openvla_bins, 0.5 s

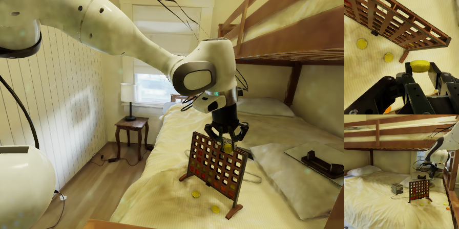R 191 110 569, 23 88 42, 92 -7 -38, 30. Camera 641, 5 -95 -30

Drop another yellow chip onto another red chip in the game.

142 125 148 178 174 137 0
